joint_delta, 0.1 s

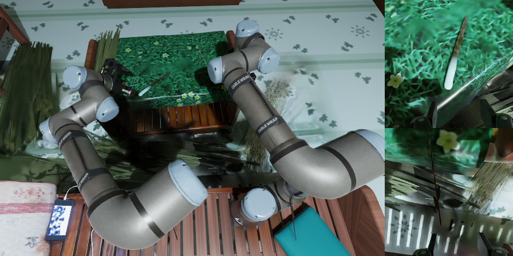R joints -69 -89 -94 -95 90 9, 467 -207 286, -13 -6 -99, 21 -98 3, 51. L joints -53 -73 -117 -67 60 63, 493 278 304, 47 -28 -84, -50 -86 1, 54. Camera -110 14 1075, 46 -1 -89, -4 -100 -1

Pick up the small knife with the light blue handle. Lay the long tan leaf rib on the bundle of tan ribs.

R503445540467511486496 L487462503520489536497
